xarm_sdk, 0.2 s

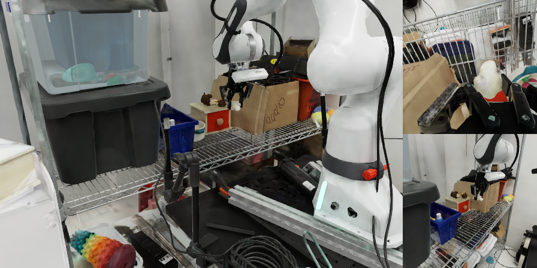R 667 -175 154, 15 -6 -99, 16 99 -4, 49. Camera -428 650 569, 80 -48 -37, -52 -85 -1
arm.set_servo_cartesian([666.7, -175.1, 153.7, -177.8, 9.0, 171.2])
arm.set_gripper_position(477)

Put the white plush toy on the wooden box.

arm.set_servo_cartesian([695.9, -161.8, 169.7, -176.4, 8.3, 170.9])
arm.set_gripper_position(94)
